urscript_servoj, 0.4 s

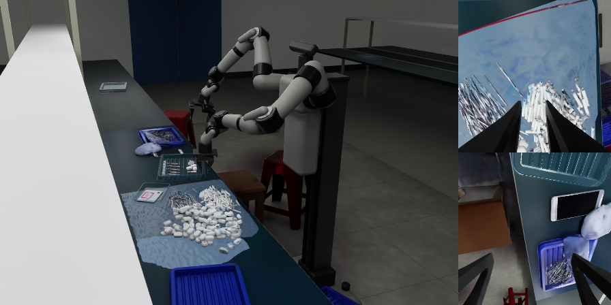R joints -9 137 -34 -119 17 -11 -27, 286 -532 189, 21 -13 -97, 97 -10 23, 84. L joints -56 13 -76 -98 -17 60 -68, 403 -73 89, 2 -3 -100, -96 28 -3, 26. Camera 928 1629 824, -33 -88 -34, -94 35 0
servoj([-0.1613, 2.3964, -0.5960, -2.0791, 0.2905, -0.1972, -0.4754]) # right
rq_move(16) # right
servoj([-0.9774, 0.2185, -1.3323, -1.7108, -0.2921, 1.0469, -1.1942]) # left
rq_move(182) # left

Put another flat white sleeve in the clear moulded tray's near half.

rq_move(14) # right
servoj([-0.9982, 0.5961, -1.3291, -1.8920, -0.2560, 0.8672, -1.1618]) # left
rq_move(218) # left
